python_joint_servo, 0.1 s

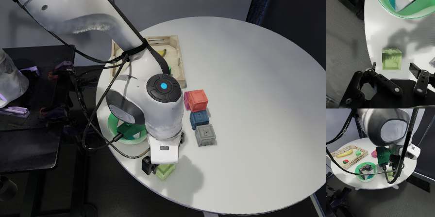R joints -30 39 -2 -106 2 146 18, 542 -342 67, 1 0 -100, 77 64 0, 88. Camera 503 -663 783, 6 59 -80, 100 -10 1
arm.servo_j([-0.528, 0.689, -0.035, -1.858, 0.039, 2.555, 0.317])
arm.gripper.move(0.088)

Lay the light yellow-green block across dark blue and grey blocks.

arm.servo_j([-0.529, 0.700, -0.034, -1.856, 0.039, 2.560, 0.316])
